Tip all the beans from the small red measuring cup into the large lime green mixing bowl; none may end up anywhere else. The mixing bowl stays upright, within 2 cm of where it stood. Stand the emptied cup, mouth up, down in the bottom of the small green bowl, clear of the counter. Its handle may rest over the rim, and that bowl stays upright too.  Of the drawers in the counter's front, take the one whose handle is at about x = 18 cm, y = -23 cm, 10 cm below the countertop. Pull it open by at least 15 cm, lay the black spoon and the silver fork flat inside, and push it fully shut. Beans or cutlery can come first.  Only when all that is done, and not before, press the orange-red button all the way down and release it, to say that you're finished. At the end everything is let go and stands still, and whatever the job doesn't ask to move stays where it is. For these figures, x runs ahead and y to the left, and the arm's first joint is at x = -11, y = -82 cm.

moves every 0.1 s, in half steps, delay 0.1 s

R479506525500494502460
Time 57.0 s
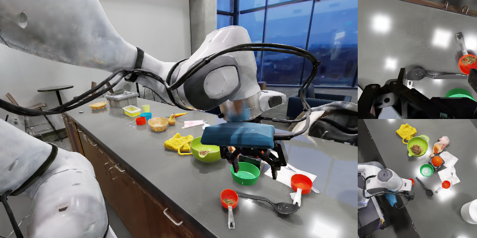C520 R545577341524597500422520560089e421486296

R457514551498486504460
R421524594498476508460
R390530627498468512463
R370532644498464514473
R360530646496464514482
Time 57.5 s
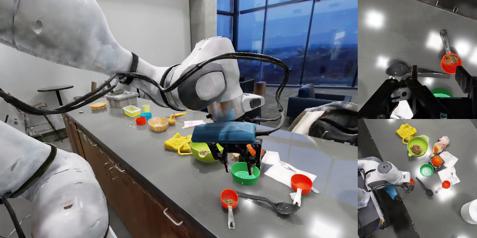C520 R536581354521598501415518549054e422486296

R358530644496464514491
R360530642496464514500
R360532638496466514500
R362536638494466514500
R362540634494466512500
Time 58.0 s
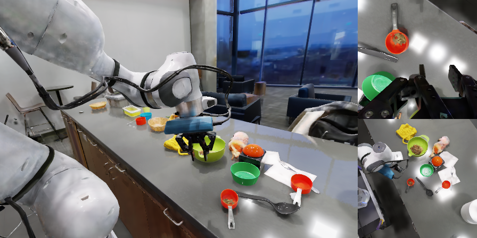C520 R510587383514599503404512525040e426485296

R362540636494466510500
R362538638496466506500
R360538638498466504500
R354540634500466500500
R350542630500466498500
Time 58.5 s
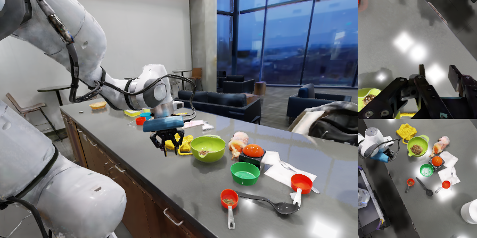C520 R483595406510600503400509501040e433482304

R345544624502466494500
R341544620502466492500
R337546614504466488500
R337546610504466484500
R333546603504468482500
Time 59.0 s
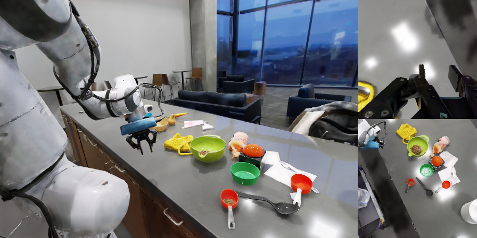C520 R453603426514599507404515477040e436481318

R329546599507468480500
R325548599509468480500
R323548599509468480500
R325556599511470478500
R327564599511472474500
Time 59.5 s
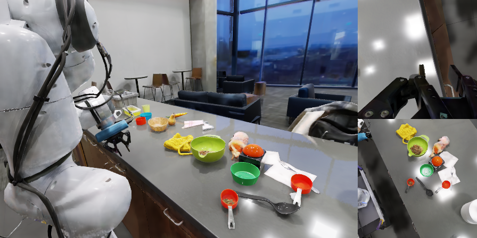C520 R421611441526595517415531457040e436483337

R343584594517474464500
R355600592523478459500
R380620587531482451500
R400632581537486447500
R424638576544490443500
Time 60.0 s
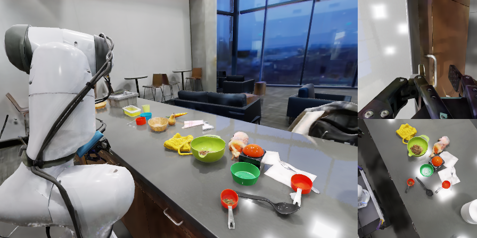C520 R394626454543583536436556448040e429496363

R438638570548492443500
R454616561543494453500
R465594551537496461500
R479552541525498475500
R489518536516500486500
